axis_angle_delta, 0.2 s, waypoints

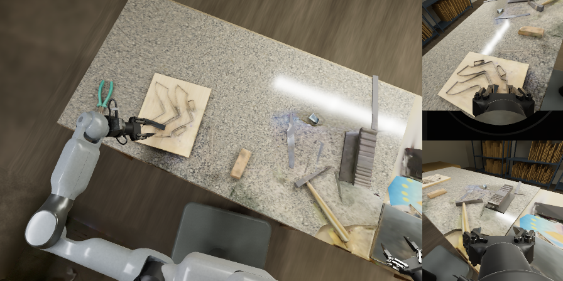R 297 -567 135, 71 40 -58, 50 -87 1, 89. L 492 409 104, 34 -53 -78, -92 -35 -17, 36. Camera 195 94 1372, 24 6 -97, 25 -97 0

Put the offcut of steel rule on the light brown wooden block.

left position: 1.3 1.5 -1.0; rotation: 0.54 0.41 -0.73 8.9; gripper: 3.6
